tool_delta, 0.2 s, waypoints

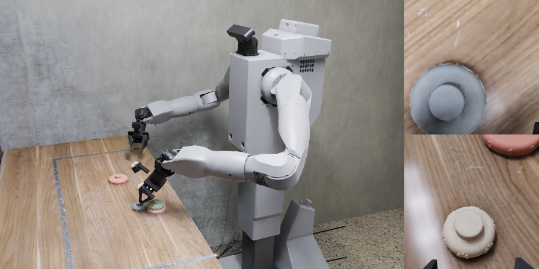R -324 832 2058, -4 57 -82, -100 -1 3, 47. L -226 849 1607, -51 84 18, 30 -3 95, 83. Base. Camera 903, 0 34 94, 100 0 0

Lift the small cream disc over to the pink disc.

R491496511500500499501 L501488507506497498501 B499500500
